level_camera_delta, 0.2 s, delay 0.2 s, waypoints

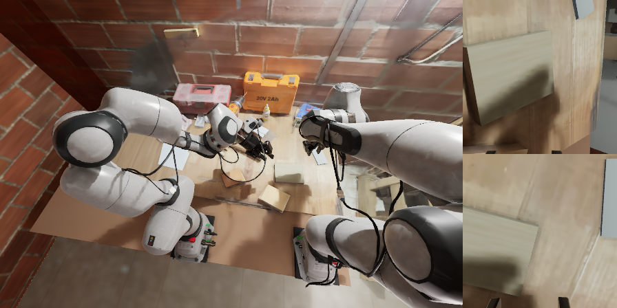R 333 732 427, 2 100 -6, 98 -1 17, 43. L 123 745 414, 66 71 -24, 70 -70 -15, 40. Camera 929, -6 86 51, 100 7 0

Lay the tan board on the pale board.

R490495485500500502499 L477519491500498516499
